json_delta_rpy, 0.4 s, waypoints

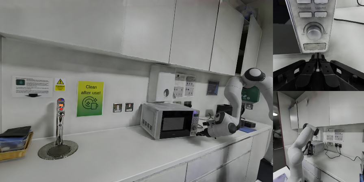R 453 233 46, 82 -21 -53, -25 -97 0, 1. Camera -194 1327 489, 84 -53 -10, -52 -85 10

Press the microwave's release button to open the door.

{"arm": {"position": {"x": 19.7, "y": -4.0, "z": -6.2}, "rotation": {"roll": 0.0, "pitch": 0.3, "yaw": 0.1}, "grip": 0.00}}
